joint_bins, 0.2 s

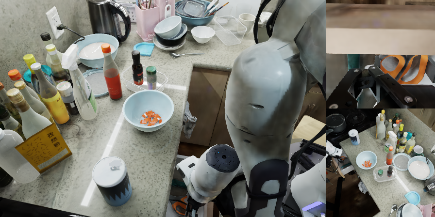R joints 46 33 -3 -158 -1 200 15, 281 245 -107, 11 7 -99, -51 86 0, 68. Camera 178 492 666, 44 -50 -74, -75 -66 0

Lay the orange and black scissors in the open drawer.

128 131 127 130 127 128 128 81
